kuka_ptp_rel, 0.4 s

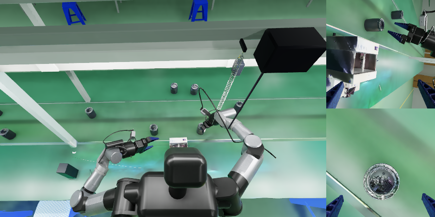R joints -77 -61 74 -67 80 -53 69, 539 -256 144, 33 28 -90, 66 -75 0, 103. L joints 3 57 5 -132 95 50 42, 337 118 278, 45 -78 -44, 14 -42 90, 100. Camera -107 36 1345, 55 2 -83, 0 -100 -3

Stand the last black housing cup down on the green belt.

R: PTP_REL {A1 0.05, A2 -0.07, A3 -0.05, A4 0.03, A5 0.06, A6 0.11, A7 -0.06}
L: GRIP(101.4)
